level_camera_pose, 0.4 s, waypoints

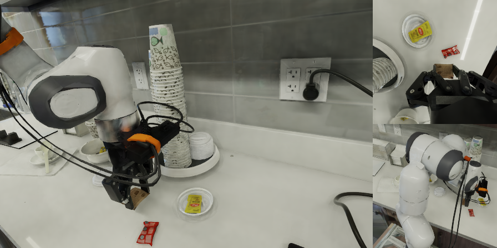R -157 356 425, 2 100 -1, -46 0 -89, 57. Camera 423, -4 39 92, 99 11 0
R461589356502600499454500411057

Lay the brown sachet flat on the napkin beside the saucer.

R425583381500600500456500410018
